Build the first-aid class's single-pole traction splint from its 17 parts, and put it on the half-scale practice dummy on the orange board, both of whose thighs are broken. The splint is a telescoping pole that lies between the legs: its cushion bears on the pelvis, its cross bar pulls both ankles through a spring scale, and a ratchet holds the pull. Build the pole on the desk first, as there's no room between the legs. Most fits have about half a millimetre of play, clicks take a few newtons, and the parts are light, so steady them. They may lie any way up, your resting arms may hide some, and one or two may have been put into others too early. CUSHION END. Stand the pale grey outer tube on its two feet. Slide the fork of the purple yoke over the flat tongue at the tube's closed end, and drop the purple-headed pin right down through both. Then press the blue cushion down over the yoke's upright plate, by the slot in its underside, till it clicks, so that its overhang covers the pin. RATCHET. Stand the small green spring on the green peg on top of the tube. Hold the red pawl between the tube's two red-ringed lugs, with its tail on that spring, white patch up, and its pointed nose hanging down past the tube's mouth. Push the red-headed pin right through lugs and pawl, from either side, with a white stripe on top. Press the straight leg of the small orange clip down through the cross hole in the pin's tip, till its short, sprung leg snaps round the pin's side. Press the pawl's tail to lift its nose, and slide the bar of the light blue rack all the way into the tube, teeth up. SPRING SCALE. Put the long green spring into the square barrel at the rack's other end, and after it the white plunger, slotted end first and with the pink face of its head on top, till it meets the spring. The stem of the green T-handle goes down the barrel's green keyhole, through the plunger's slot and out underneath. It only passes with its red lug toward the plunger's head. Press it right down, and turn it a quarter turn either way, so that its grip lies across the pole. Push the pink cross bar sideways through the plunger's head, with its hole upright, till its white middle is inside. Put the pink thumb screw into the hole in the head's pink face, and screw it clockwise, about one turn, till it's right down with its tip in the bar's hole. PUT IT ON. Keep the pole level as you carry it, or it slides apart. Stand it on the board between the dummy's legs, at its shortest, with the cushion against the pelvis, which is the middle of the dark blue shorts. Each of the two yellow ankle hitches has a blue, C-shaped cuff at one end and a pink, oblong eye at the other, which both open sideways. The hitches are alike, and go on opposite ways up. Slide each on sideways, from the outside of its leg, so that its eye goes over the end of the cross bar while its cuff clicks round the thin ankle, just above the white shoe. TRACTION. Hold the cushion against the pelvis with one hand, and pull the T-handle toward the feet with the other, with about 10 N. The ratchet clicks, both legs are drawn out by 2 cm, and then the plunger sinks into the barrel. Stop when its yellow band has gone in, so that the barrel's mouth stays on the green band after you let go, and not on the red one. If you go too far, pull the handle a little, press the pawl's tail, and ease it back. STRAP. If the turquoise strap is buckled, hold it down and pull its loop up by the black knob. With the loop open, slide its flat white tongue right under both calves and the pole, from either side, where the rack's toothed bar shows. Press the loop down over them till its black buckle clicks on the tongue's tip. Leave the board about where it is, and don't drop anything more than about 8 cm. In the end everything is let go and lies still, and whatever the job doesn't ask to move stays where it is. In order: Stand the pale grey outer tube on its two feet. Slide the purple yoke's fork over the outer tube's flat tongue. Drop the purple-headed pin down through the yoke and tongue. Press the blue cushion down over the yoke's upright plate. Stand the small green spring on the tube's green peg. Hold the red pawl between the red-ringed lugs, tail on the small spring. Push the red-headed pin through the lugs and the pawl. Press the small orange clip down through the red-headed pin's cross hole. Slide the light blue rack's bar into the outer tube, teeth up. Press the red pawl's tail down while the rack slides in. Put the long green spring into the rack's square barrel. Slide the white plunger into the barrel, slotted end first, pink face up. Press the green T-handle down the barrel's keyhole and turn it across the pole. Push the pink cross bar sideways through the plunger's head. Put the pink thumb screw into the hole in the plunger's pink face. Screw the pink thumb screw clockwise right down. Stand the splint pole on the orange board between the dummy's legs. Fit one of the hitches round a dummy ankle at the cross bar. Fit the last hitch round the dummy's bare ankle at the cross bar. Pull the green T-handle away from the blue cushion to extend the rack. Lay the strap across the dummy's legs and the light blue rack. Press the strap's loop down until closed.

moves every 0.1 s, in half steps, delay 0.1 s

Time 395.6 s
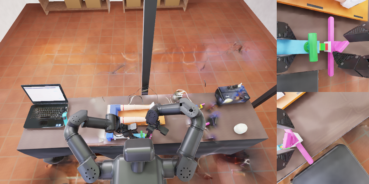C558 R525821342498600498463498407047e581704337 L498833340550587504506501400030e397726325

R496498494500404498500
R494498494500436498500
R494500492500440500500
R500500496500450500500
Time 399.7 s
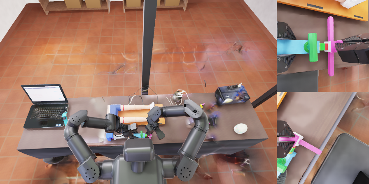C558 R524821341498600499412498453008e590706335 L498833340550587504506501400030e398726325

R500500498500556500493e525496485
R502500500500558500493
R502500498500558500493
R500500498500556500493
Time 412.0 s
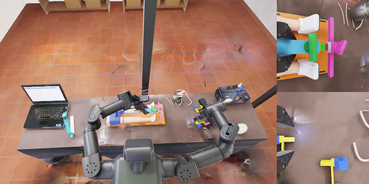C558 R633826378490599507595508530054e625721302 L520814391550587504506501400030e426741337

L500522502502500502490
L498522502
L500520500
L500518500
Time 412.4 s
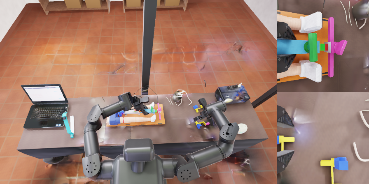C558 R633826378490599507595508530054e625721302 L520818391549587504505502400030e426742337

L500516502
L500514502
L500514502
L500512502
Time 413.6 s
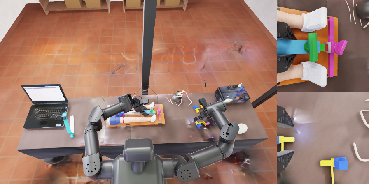C558 R633826378490599507595508530054e625721302 L520823391549587504505502400030e427745336

L500508502
L500508502
L500508502
L500508502
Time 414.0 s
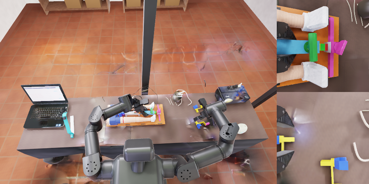C558 R633826378490599507595508530054e625721302 L520824391549587504505502400030e427746336

L500508502
L498508502
L500504502
hold
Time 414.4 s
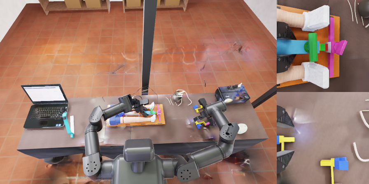C558 R633826378490599507595508530054e625721302 L520825391549587504505502400030e427746336

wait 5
L498502500
L496502500
L492502500
L492502500
L494502498
L494500498
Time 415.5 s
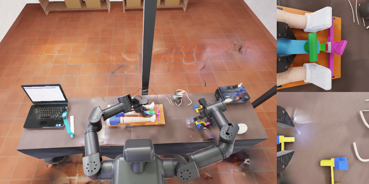C558 R633826378490599507595508530054e625721302 L519826392549587505506502400030e426747336

L496500498
L496500498
L496500498
L494502498
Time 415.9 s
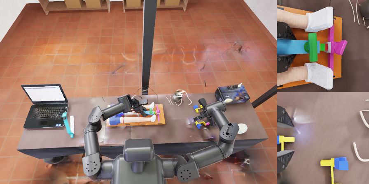C558 R633826378490599507595508530054e625721302 L518826392549587505506502400030e426747336

L494502498
L494500498
L492502498
L492502498
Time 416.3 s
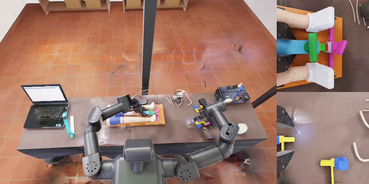C558 R633826378490599507595508530054e625721302 L517826391550587505505502400030e425747336

L494502500
L494502500
L494502500
L494502500
L494502500
L500500500
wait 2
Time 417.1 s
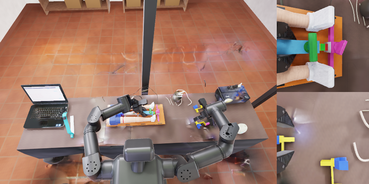C558 R633826378490599507595508530054e625721302 L517826391549587504505502400030e425747336

hold
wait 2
L500500500
L500500500500500498514
L500502500500500498510
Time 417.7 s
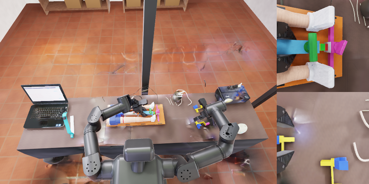C558 R633826378490599507595508530054e625721302 L517826391549587505506502400031e425747336

L500502500500500500507
L502504496
L500504498
hold
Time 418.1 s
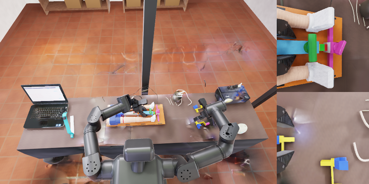C558 R633826378490599507595508530054e625721302 L517825391550587505506502400038e424746336

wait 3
L494490498
L488476497
L480460499
L480448501
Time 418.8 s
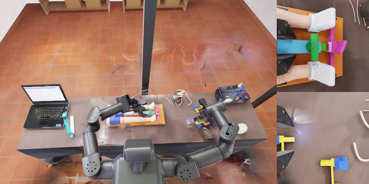C558 R633826378490599507595508530054e625721302 L515822391549587504506502400038e422744335

L476436501
L476430499
L484420501502502498517
L492414502502502498517
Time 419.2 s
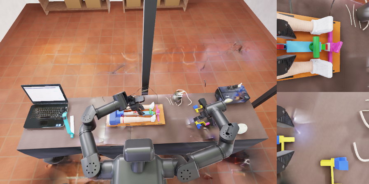C558 R633826378490599507595508530054e625721302 L510810391549587504505502400042e417738335

L500442502502500500513
L502474502500500500505
L502496498
L502496500
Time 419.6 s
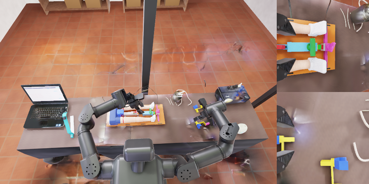C558 R633826378490599507595508530054e625721302 L510803391549587504505502400054e416734335

L502496500
L502496498
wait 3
L480498503e484498495
L427498508e453490481
L365500513500498504500e418484463
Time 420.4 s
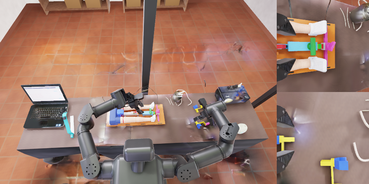C558 R633826378490599507595508530054e625721302 L505802391550586504504502400054e411733332

L334502503498498506500e405482451
L352500488496500504500e415484447
L401502487e444490461
L460502492e477496483
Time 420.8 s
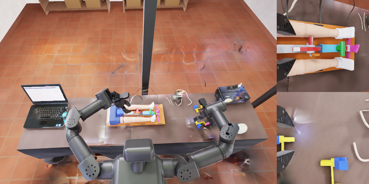C558 R633826378490599507595508530054e625721302 L476802391548588502506500400054e397731325

L492500496
hold
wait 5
L474502501e485506487
L412506495502498496500e448514455
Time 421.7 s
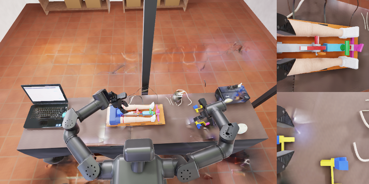C558 R633826378490599507595508530054e625721302 L473802390547588502504500400054e392731320

L361512486504496494500e422520426
L375514481504496498500e436518432
L447510485e474510469
L496500494
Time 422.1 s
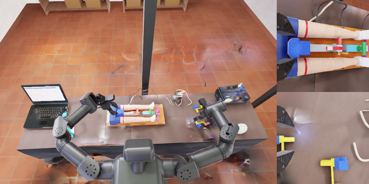C558 R633826378490599507595508530054e625721302 L451804387549587505507503400054e383733312

L506498500
hold
hold
hold
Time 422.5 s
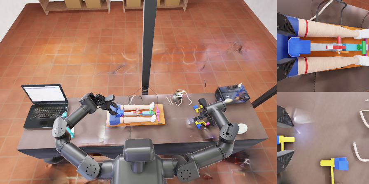C558 R633826378490599507595508530054e625721302 L452804387549587505506503400054e382734311

hold
L504508500500500500508
L508516500500500500508
L508518500500500500507
L506516500
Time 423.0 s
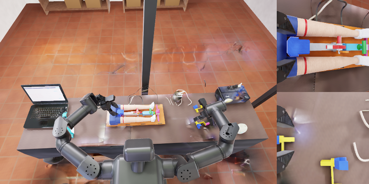C558 R633826378490599507595508530054e625721302 L454806387549587505506503400061e383734312

L506516500
L508516500
L508514500
L506512500
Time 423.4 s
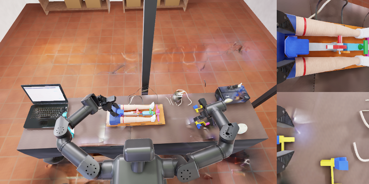C558 R633826378490599507595508530054e625721302 L455809387549587505506503400062e383735312

L502508500
L502508500
L504508502
L504510502
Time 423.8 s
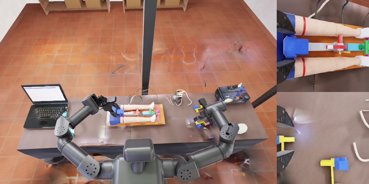C558 R633826378490599507595508530054e625721302 L456810388549587505506503400062e384736313

L504510500
L502508500
L504508500
L504506500
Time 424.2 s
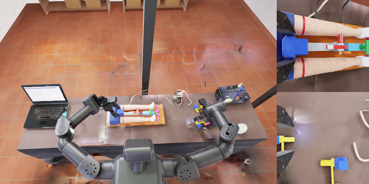C558 R633826378490599507595508530054e625721302 L456811388549587505506503400062e384736313

L502506500
L502506500
L504508500
L502506500
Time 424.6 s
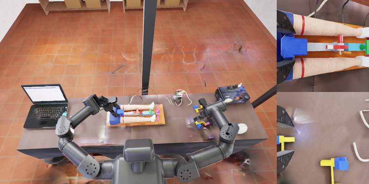C558 R633826378490599507595508530054e625721302 L457812388549587505506503400062e385737314

L502506500
L502506502
L502506500
L502506500
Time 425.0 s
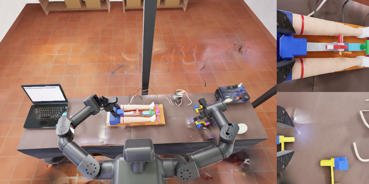C558 R633826378490599507595508530054e625721302 L457813388549587505506503400062e385737314

L502506500
L502506500
L502504500
L500504500500500500487
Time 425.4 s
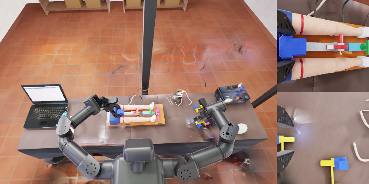C558 R633826378490599507595508530054e625721302 L458814388549587505506503400062e385737314

L500502500500500500487
L500502500500500500490
hold
hold
